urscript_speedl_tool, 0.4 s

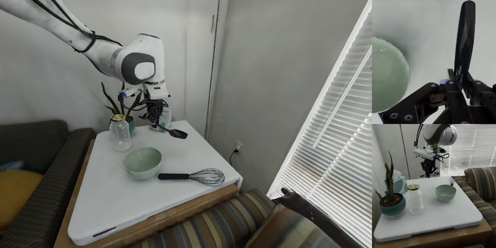R -129 279 539, -5 98 19, 33 -17 93, 15. Camera 439, 2 45 89, 100 -5 0

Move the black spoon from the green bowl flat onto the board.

speedl(in_tool([0.029, -0.013, 0.048, 0.07, -0.06, -0.71]), a=5)
rq_move(255)
